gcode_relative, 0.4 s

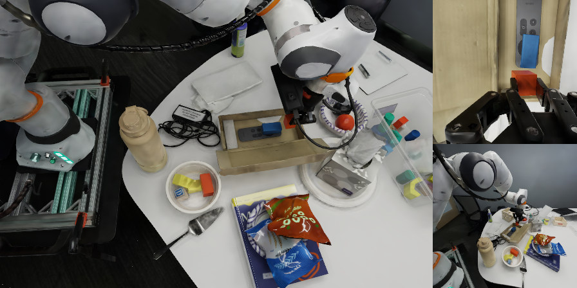R 657 12 119, -12 2 -99, -9 100 3, 28. Camera 409 -407 804, 3 45 -89, 100 -6 0

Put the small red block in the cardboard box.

G91 G1 X7.4 Y5.4 Z-29.7 A0.0 B0.0 C0.0 S0.3
